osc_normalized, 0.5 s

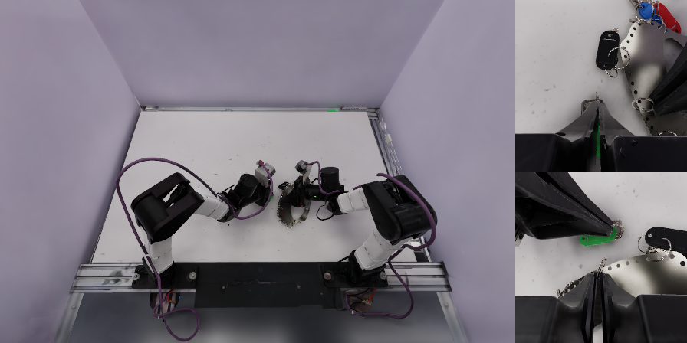R 266 -95 34, 28 88 -39, 72 -46 -52, 2. L 297 -43 25, 57 -67 -47, -66 -72 22, 3. Camera -110 11 854, 52 -1 -86, -1 -100 0

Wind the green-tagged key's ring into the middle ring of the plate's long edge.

[-0.003, 0.001, -0.002, -0.005, 0.007, -0.002, 1.00, 0.015, 0.018, -0.001, -0.003, 0.004, 0.011, 1.00]
